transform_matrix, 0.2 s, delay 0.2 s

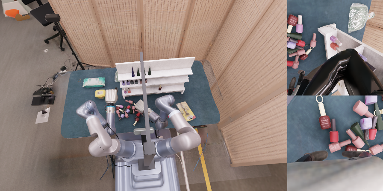R 342 30 85, -5 17 -98, 69 72 9, 29, tips -12 92 117, -30 119 141, -36 77 107, -45 70 82, -59 66 70. L 418 204 248, 55 -31 -77, 82 3 57, 19, tips -1 92 112, 17 113 143, 21 79 91, 37 76 80, 50 77 62. Camera -143 14 1289, 46 -1 -89, -4 -100 0
right matrix: -0.725 0.687 -0.048 0.342 0.672 0.721 0.168 0.030 0.150 0.090 -0.985 0.085; gripper: 0.029; thumb: -0.012 0.092 0.117; index: -0.030 0.119 0.141; middle: -0.036 0.077 0.107; ring: -0.045 0.070 0.082; little: -0.059 0.066 0.070
left matrix: 0.154 0.820 0.551 0.418 0.950 0.031 -0.312 0.204 -0.273 0.572 -0.774 0.248; gripper: 0.019; thumb: -0.001 0.092 0.112; index: 0.017 0.113 0.143; middle: 0.021 0.079 0.091; ring: 0.037 0.076 0.080; little: 0.050 0.077 0.062

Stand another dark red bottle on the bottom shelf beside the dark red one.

right matrix: -0.858 0.510 -0.063 0.293 0.510 0.860 0.013 0.057 0.061 -0.020 -0.998 0.074; gripper: 0.035; thumb: -0.012 0.093 0.116; index: -0.030 0.118 0.141; little: -0.059 0.066 0.069
left matrix: 0.154 0.820 0.551 0.417 0.950 0.031 -0.312 0.204 -0.273 0.572 -0.774 0.248; gripper: 0.024
